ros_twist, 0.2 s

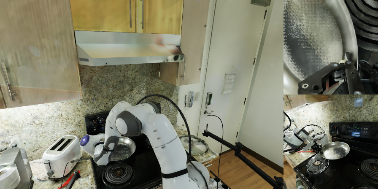R 599 239 92, 36 -36 -86, -61 60 -51, 6. Camera -326 309 903, 89 -34 -31, -36 -93 0

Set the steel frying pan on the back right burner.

twist: {linear: {x: -0.002, y: -0.002, z: 0.011}, angular: {x: -0.02, y: -0.02, z: 0.01}}
gripper: {position: 0.000}
